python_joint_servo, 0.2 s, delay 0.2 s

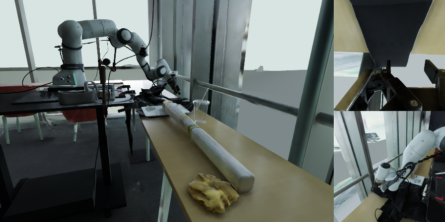R joints 24 79 -9 -63 -11 171 30, 795 250 60, 51 4 -86, -8 100 0, 59. Camera 258 -1316 372, 25 93 -28, 96 -26 0
arm.servo_j([0.411, 1.386, -0.165, -1.093, -0.191, 2.990, 0.524])
arm.gripper.move(0.059)

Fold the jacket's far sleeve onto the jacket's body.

arm.servo_j([0.425, 1.563, -0.224, -0.893, -0.184, 3.026, 0.584])
